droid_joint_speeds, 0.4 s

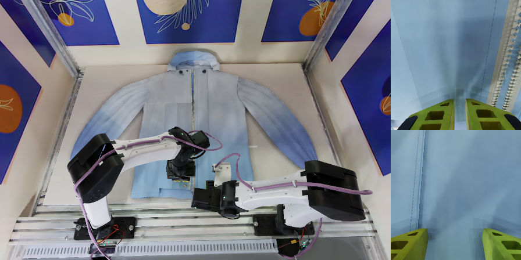R joints 80 85 38 -36 37 79, 141 -93 28, 60 -1 -80, -1 -100 0, 45. L joints -55 107 70 -58 6 -50, 161 44 28, -13 2 -99, -7 -100 -1, 6. Camera -116 -7 857, 51 0 -86, -2 -100 -1

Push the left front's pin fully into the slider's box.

[0.00, 0.00, 0.00, 0.00, 0.00, 0.00, 0.64, 0.00, -0.01, -0.01, 0.01, 0.00, 0.00, 1.00]
